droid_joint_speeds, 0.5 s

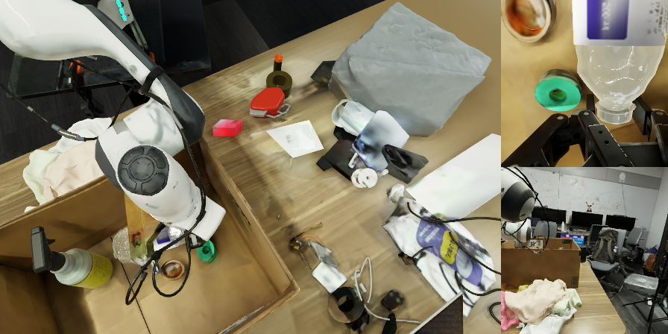R joints -3 62 29 -72 -26 125 -67, 695 239 73, -6 8 -99, -100 -8 6, 37. Camera 931 320 797, -45 8 -89, 17 99 0

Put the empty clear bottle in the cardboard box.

[-0.01, 0.01, 0.01, 0.00, -0.02, -0.01, 0.01, 1.00]
